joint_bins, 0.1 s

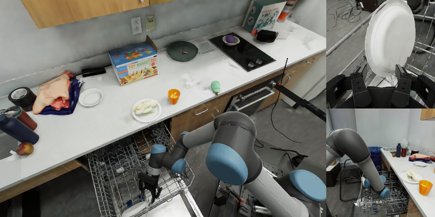R joints -182 -37 101 -141 -42 -95, 578 297 -202, -13 75 -65, 98 2 -18, 53. Camera 438 382 810, 27 -53 -80, -89 -45 0

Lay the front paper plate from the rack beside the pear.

128 128 132 114 127 140 159
